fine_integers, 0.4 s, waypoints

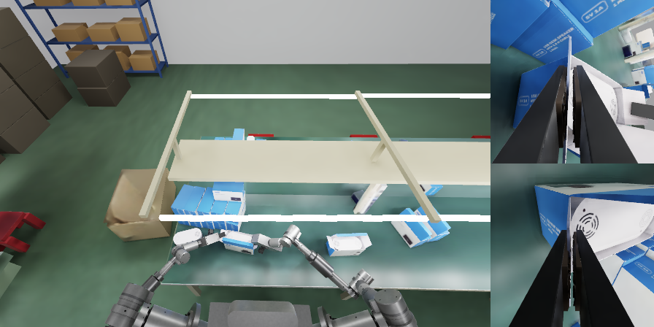R 407 -6 131, 30 44 -84, 14 86 50, 1. L 457 195 125, 52 -70 -49, -12 -63 77, 3. Camera -63 32 1364, 66 2 -75, 2 -100 -1
40680,-628,13065,3051,27712,7131,115,45658,19460,12487,21568,1549,6744,297

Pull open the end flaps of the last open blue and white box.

40692,-460,13203,3020,27733,7165,0,45649,19463,12475,21573,1538,6744,0
